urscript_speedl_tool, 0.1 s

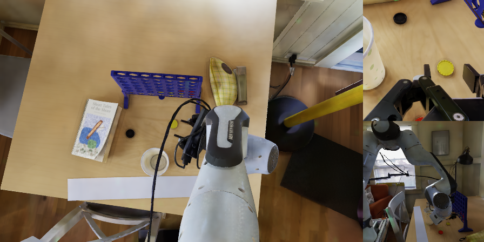R -4 890 119, -65 70 30, 41 -1 91, 49. Camera 968, 0 99 16, 100 0 0

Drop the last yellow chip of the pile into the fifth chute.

speedl(in_tool([-0.013, 0.001, 0.018, 0.01, 0.04, 0.02]), a=5)
rq_move(114)
